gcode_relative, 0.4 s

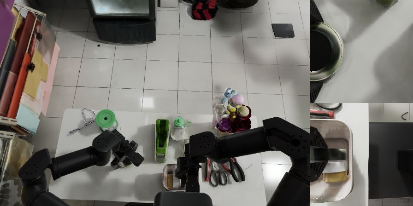R 238 -52 124, -11 1 -99, 0 100 0, 24. L 334 225 -4, -1 0 -100, -76 65 0, 105. Camera 70 51 1262, 41 3 -91, 3 -100 -2

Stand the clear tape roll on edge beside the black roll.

T1 G91 G1 X1.4 Y0.8 Z-27.6 A0.0 B0.0 C0.0 S9.9
T2 G91 G1 X0.3 Y-0.6 Z12.5 A-0.1 B-0.2 C0.1 S75.8
